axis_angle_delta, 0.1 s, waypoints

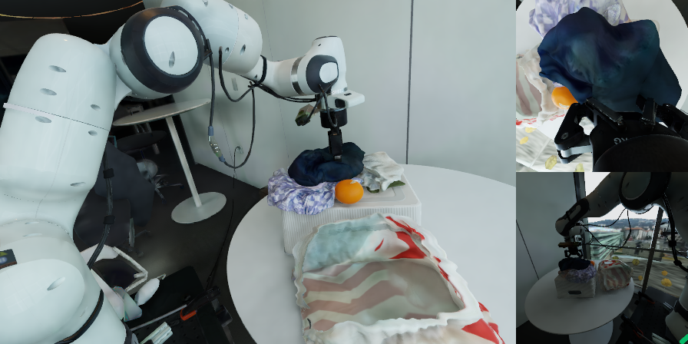R 699 172 227, -1 -2 -100, 67 74 -2, 88. Camera 188 -392 556, 36 85 -40, 87 -46 -20

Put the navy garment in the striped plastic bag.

position: -0.3 -0.1 -1.4; rotation: 0.83 -0.18 -0.53 1.6; gripper: 4.5
